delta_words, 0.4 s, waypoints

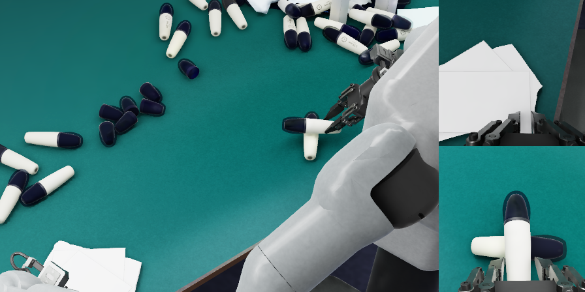R 260 1205 1216, -61 79 2, 3 0 100, 41. L -227 1236 734, 36 81 47, 80 0 -60, 16. Camera 1262, 0 73 69, 100 0 0

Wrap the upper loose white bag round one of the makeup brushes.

R right 0 close 41 L right 1 down 2 tipaway 0 close 16
